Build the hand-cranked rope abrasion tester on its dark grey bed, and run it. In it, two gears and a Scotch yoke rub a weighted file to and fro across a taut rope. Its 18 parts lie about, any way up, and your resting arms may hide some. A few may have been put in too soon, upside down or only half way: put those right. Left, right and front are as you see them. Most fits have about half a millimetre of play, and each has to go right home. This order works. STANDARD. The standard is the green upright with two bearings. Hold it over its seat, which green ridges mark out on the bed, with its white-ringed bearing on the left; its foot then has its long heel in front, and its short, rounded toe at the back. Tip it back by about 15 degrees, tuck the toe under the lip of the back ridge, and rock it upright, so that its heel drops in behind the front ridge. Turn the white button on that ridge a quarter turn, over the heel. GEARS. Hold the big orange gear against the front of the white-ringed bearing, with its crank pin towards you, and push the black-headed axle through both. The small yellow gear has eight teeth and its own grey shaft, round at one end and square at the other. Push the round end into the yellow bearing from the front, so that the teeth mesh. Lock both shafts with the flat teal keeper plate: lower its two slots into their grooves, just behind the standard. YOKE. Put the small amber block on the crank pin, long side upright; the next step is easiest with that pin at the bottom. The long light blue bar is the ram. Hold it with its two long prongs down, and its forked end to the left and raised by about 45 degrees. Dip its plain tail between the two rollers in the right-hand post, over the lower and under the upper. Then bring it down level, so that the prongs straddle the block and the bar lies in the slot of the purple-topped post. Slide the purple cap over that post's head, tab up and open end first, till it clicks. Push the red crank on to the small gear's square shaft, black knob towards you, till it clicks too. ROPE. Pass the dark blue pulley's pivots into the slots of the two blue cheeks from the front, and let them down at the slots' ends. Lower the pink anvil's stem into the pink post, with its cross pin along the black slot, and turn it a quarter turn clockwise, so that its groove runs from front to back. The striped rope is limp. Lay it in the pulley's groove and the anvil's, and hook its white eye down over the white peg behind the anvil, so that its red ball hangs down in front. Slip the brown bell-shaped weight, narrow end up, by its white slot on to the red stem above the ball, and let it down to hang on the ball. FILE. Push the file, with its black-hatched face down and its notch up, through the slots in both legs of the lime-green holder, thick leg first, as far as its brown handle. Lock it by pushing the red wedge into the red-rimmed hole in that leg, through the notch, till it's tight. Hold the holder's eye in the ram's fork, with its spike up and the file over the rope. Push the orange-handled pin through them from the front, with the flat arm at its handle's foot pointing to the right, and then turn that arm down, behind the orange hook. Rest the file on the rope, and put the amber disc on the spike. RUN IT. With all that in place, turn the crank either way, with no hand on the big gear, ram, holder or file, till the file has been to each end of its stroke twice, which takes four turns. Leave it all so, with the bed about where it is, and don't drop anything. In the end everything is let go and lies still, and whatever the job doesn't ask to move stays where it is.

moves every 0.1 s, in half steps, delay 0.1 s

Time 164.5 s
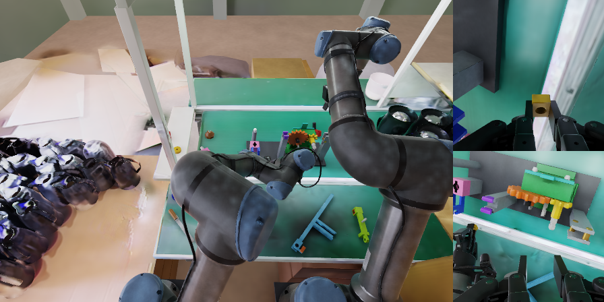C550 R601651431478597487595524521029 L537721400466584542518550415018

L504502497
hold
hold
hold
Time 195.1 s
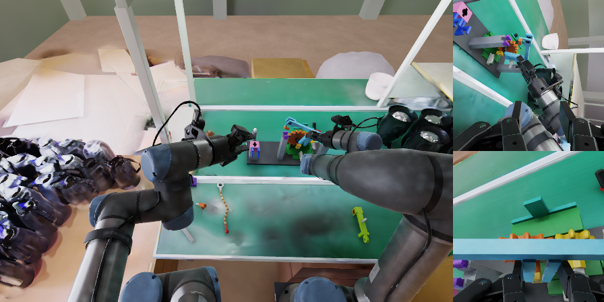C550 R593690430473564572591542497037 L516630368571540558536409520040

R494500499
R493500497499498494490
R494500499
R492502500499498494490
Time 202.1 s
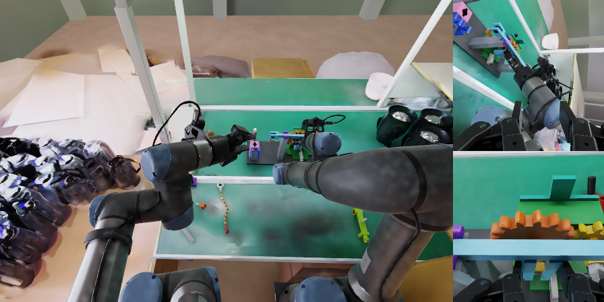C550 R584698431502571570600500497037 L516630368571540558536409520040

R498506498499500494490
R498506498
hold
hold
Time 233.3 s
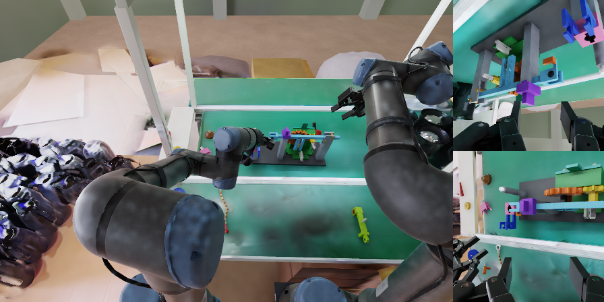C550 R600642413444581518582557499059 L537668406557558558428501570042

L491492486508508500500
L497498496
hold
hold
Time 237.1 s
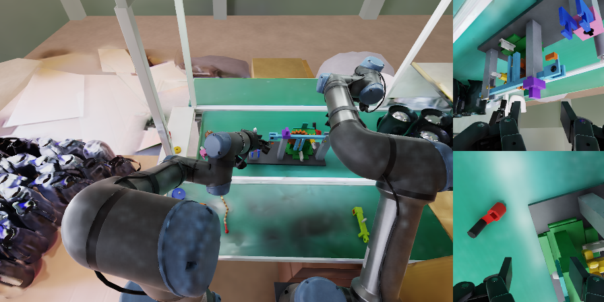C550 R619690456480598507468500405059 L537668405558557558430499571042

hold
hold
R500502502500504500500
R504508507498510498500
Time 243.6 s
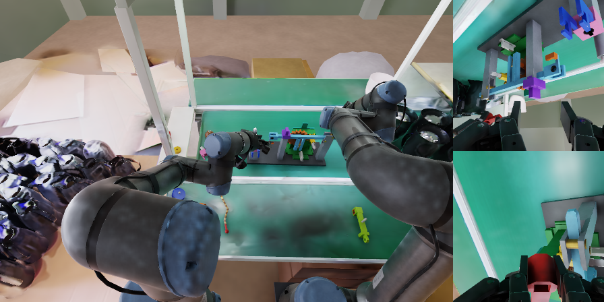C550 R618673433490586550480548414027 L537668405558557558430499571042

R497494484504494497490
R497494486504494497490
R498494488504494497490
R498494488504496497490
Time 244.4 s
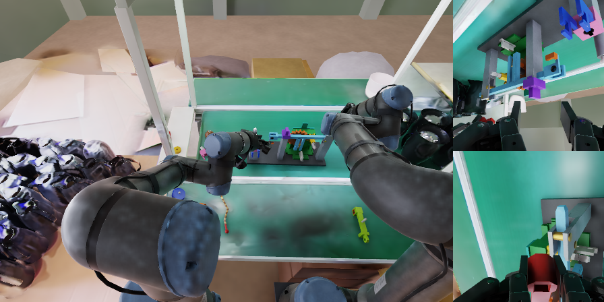C550 R617671430490584553487552416027 L537668405558557558430499571042

R499498494502498500490
R498498492
R499498494502496500490
R501498494
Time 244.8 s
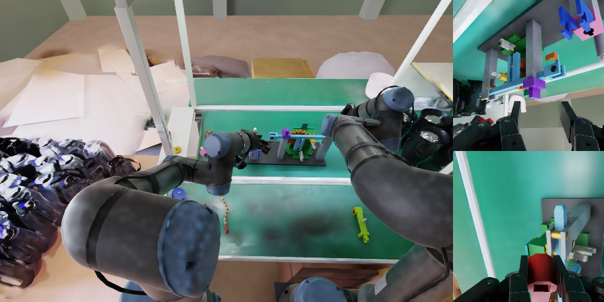C550 R617670429490584554488553416027 L537668405558557558430499571042

R499498494502498498490
R499498494
R499498494502498498490
R499498494
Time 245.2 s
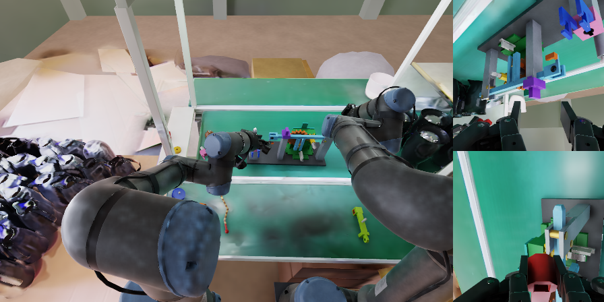C550 R616670428490583554489553416027 L537668405558557558430499571042

R499498494502496500490
R499498494
R499500494
R499498496502498498490
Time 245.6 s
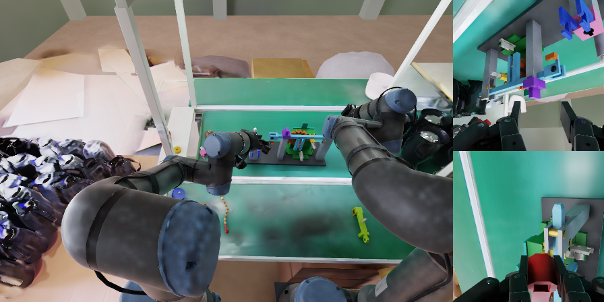C550 R616670427489583555491554416027 L537668405558557558430499571042

hold
hold
hold
hold
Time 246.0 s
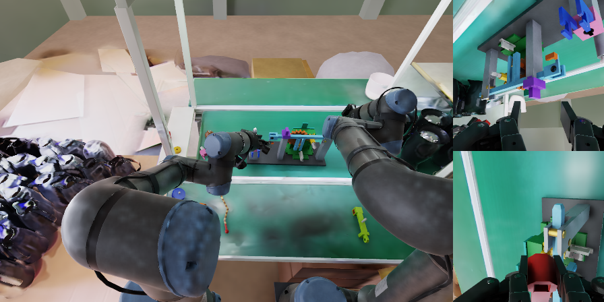C550 R616669427490583555492554417027 L537668405558557558430499571042

R498506498502498500490
R498518498505492495490
R495534497510482490490
R493552495517474484490
R489562488520468479490
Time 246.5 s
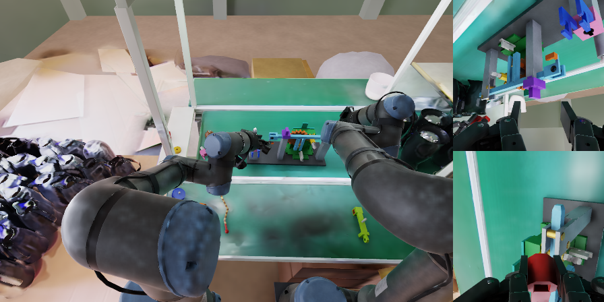C550 R615675426489579560505561421027 L537668405558557558430499571042

R488568480524464477490
R484564473525462472490
R483560467527464472490
R482552463525466472490
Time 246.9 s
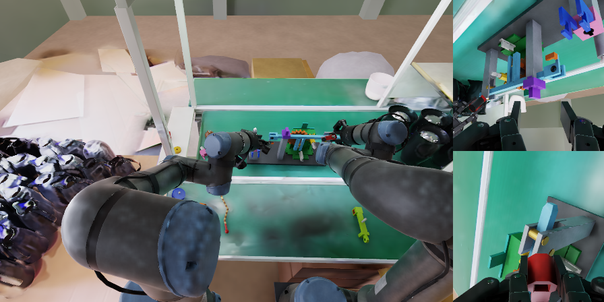C550 R612685422487572568530569434027 L537668405558557558430499571042

R484542462521472475490
R487532468516478480490
R491520477510486488490
R496510491503494495490
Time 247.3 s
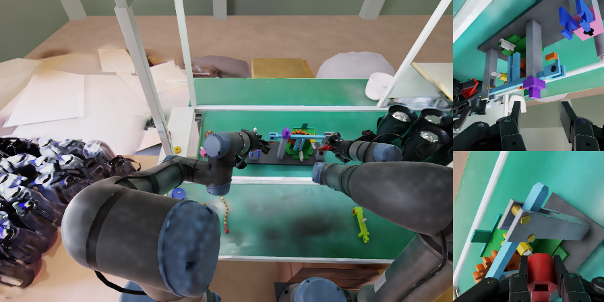C550 R610691416485565574548571448027 L537668405558557558430499571042

R500504498
hold
hold
hold
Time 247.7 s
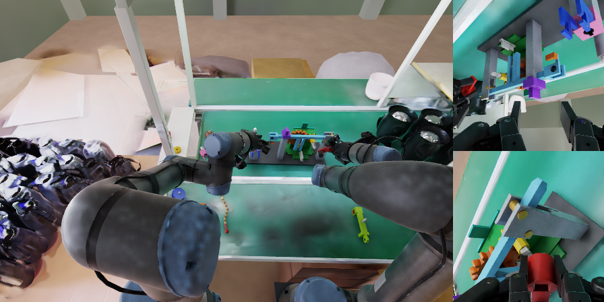C550 R610691416485565574549570448027 L537668405558557558430499571042

R498504502502496498490
R494512509508490490490
R486522519518478478490
R479534527526470468490
R471540528529464461490
R468544523532464459490
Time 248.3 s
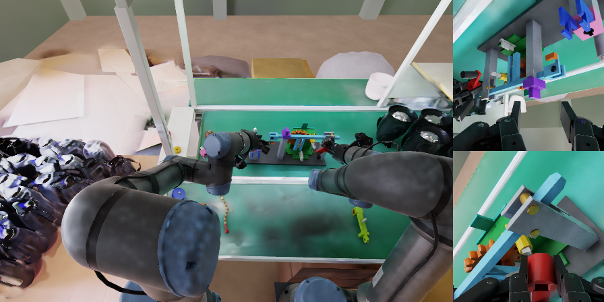C550 R606696420483557580568566467027 L537668405558557558430499571042

R464540516532466459490
R467538507531470461490
R472528502524476468490
R484520499516484478490
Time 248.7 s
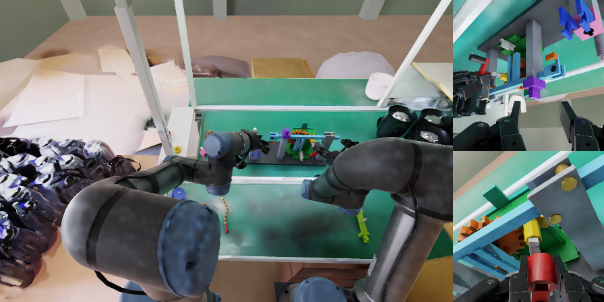C550 R600703422479545587587549495027 L537668405558557558430499571042

R492510500506494491490
R498504498
hold
hold
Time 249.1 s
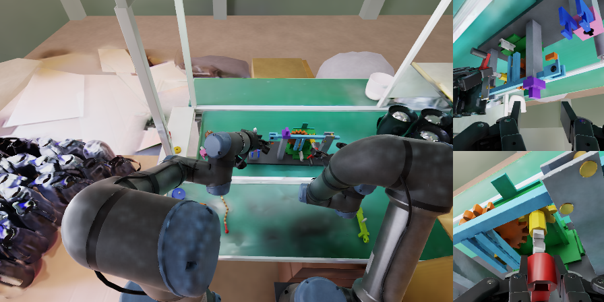C550 R599704422479544587588547498027 L537668405558557558430499571042

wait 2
R500498502
R501498504501500504490
R499500506
R499500506
R499502506500502502490
R499500506501502504490
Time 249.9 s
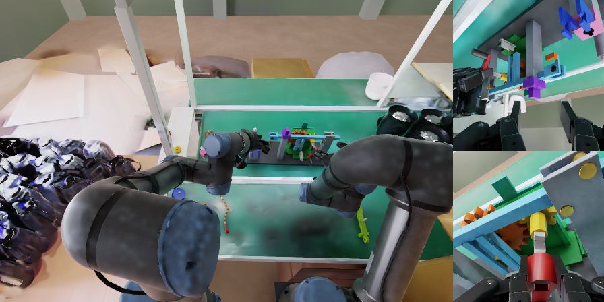C550 R599704423478543587587549497027 L537668405558557558430499571042

R499500506
R499502506
R501502506
R499504506
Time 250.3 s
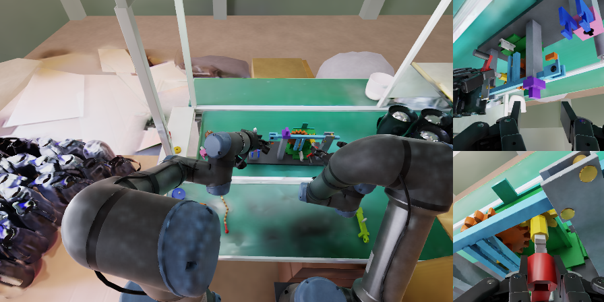C550 R599703424478543588587550497027 L537668405558557558430499571042

R499502506
R499502506
R500502508
R499502506
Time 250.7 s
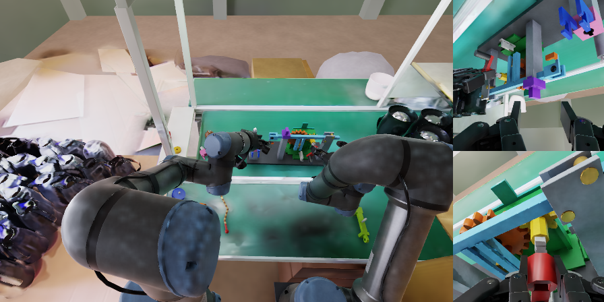C550 R599703425478543588587550497027 L537668405558557558430499571042

R499504506
R499504506
R500502508
R499502506
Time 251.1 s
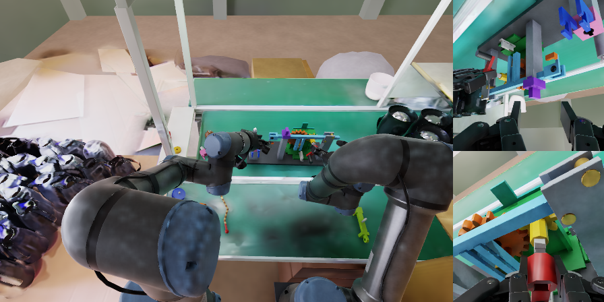C550 R599703426478543588587550497027 L537668405558557558430499571042

R499502506
R499502506
R499502506
R499502506
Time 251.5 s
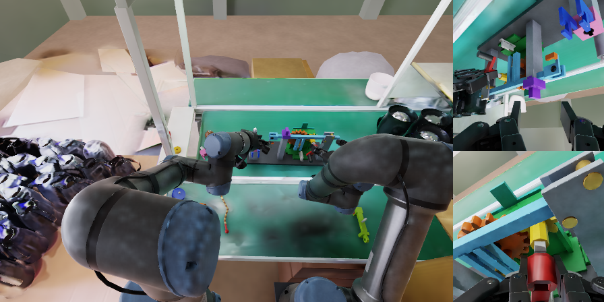C550 R600703427478543588586550497027 L537668405558557558430499571042

R499502506
R500504508
R500504508
R500504508
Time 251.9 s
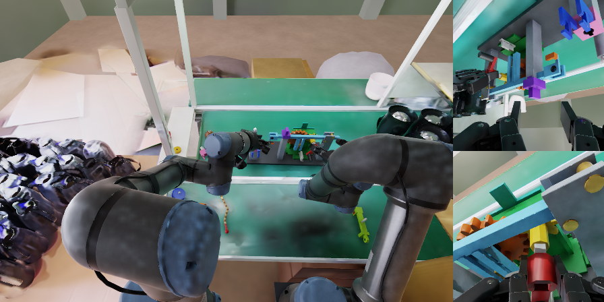C550 R600703428478543588587550497027 L537668405558557558430499571042

R499502506
R499502504
R499502506
R499502506
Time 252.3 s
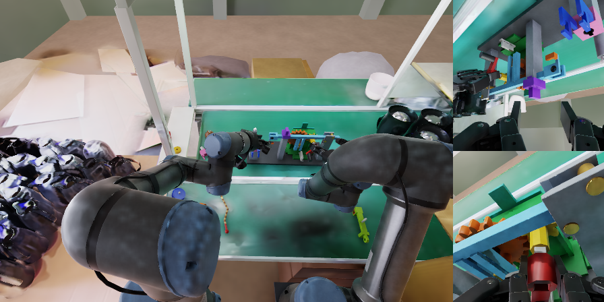C550 R600703428478543588586550497027 L537668405558557558430499571042

R500502508
R499502506
R500502508
R499502506
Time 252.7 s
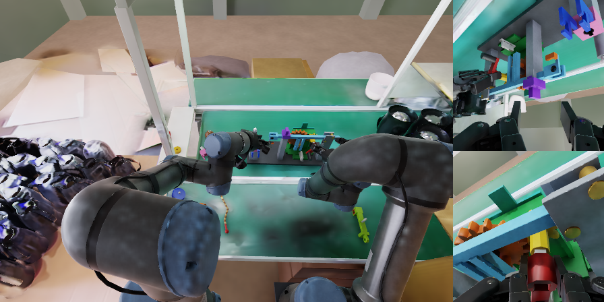C550 R600703429478543588586550497027 L537668405558557558430499571042

R499502506
R499502506
R500502508
R500504508
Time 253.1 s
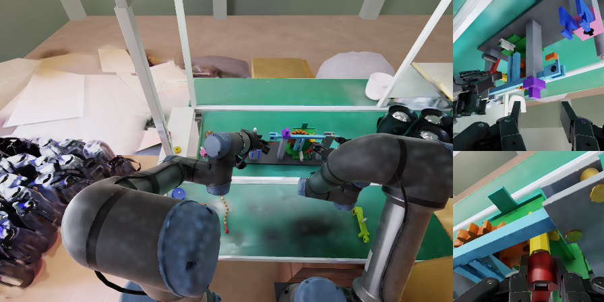C550 R600703430478543588586550497027 L537668405558557558430499571042

R499504506
R499502506
R499502506
R499502506
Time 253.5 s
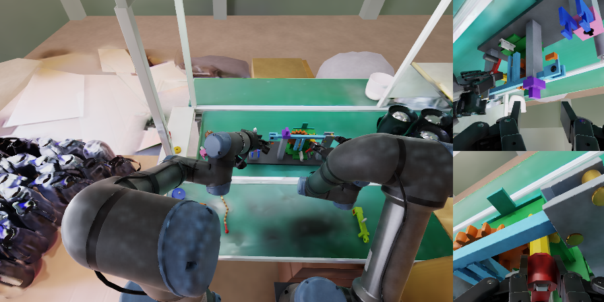C550 R600703431478543588586550497027 L537668405558557558430499571042

R499502504
hold
hold
hold
R500502502498500500514
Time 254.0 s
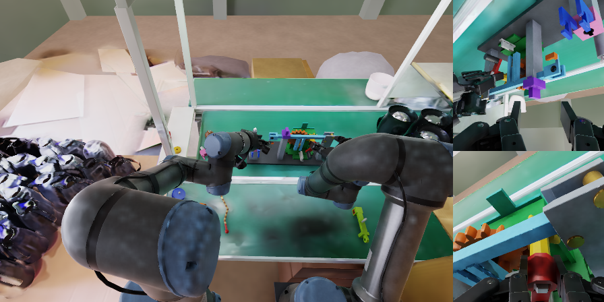C550 R600704432478543588586550497027 L537668405558557558430499571042

R500502502498500500507
R500500502500500500507
hold
hold
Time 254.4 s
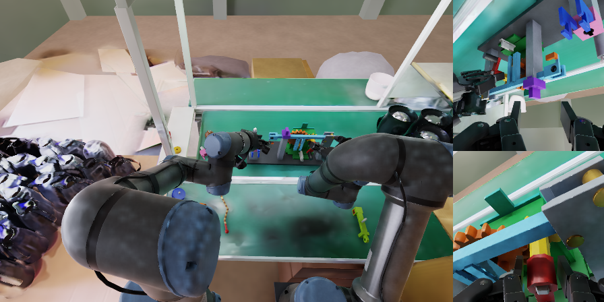C550 R600703432478543588586550497034 L537668405558557558430499571042

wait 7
R502496489
R506490478
R506486472
R509484474
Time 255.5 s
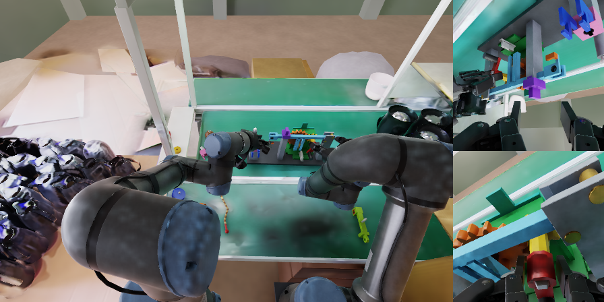C550 R600702429478543588586550497034 L537668405558557558430499571042

R506484472
R508484470
R508484470
R506488480
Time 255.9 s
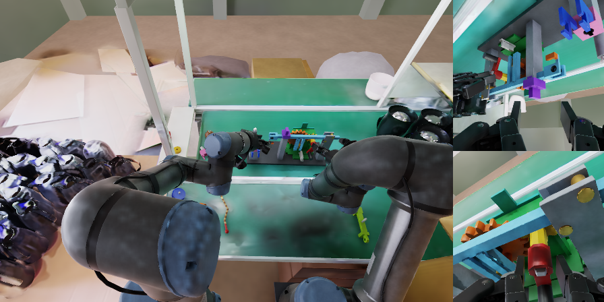C550 R602700424478543588586550497034 L537668405558557558430499571042

R506480478
R505472476
R508446470
R506430472
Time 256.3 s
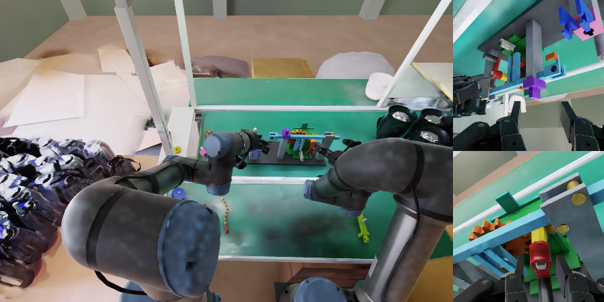C550 R603696420478543587586550497034 L537668405558557558430499571042

R505444483
R502476491
hold
hold
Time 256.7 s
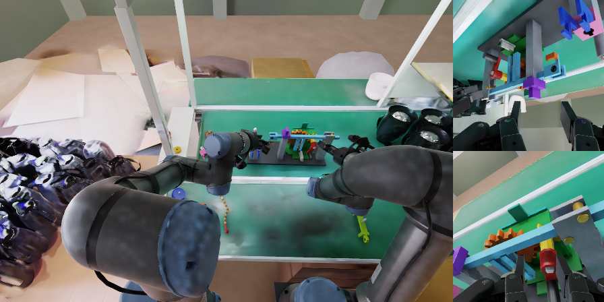C550 R603689418478543588586550497034 L537668405558557558430499571042

hold
R502498498
R502496498
R502496498
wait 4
L498500502
L495504507503502504500
L492512512506504509500
L488520519512504516500
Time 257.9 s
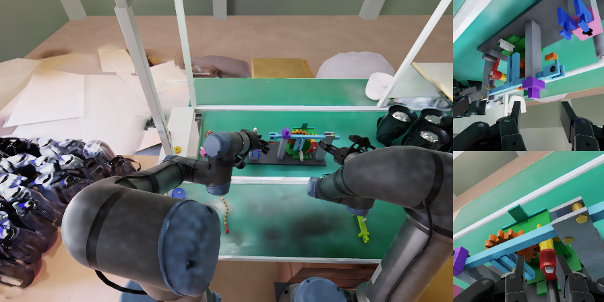C550 R603688418478543588586550497034 L536669406557558558431497572042

L481526524515504523500
L478530529518506529500
L474536532519508533500
L471542537522510536500
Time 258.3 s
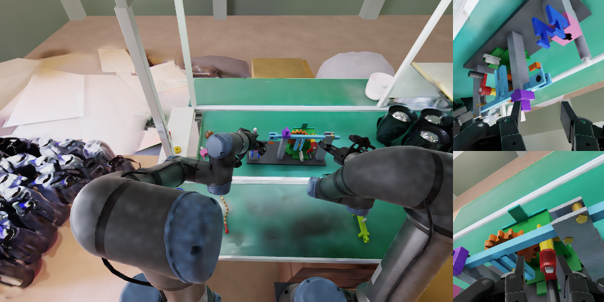C550 R603688418478543588586550497034 L531675411548561563436475573042

L465546538523512542500
L462548541524514546500
L455550540523514550500
L453554540522514555500
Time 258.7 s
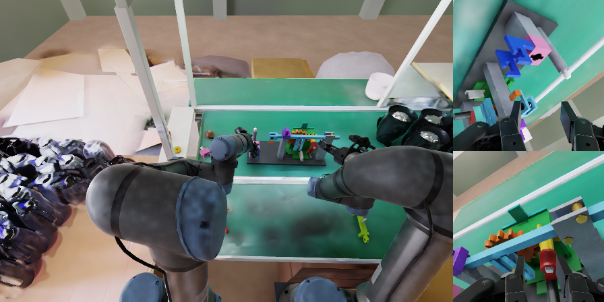C550 R603688418478543588586550497034 L525683418538563568451451572042

L449556539521516559500
L447556538519518561500
L444556536517518562500
L442556535515518564500
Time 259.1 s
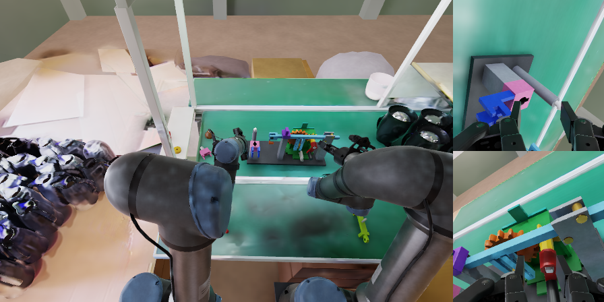C550 R603688418478543588586550497034 L515693425521565573481430568042

L441556531514518567500
L438554525510520567500
L439552521506520568500
L439550519504518569500
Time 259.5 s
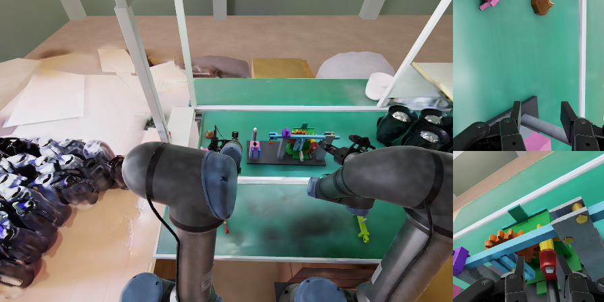C550 R603688418478543588586550497034 L502704430499565576526426563042

L438548515502518567500
L441546510499516566500
L442542506495516564500
L444538504493514563500
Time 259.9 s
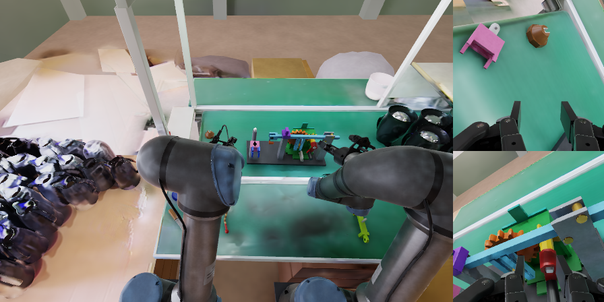C550 R603688418478543588586550497034 L491712432481561577559445559042

L447534499490514559500
L451532498491514553500
L454528495490512549500
L458526494489510545500
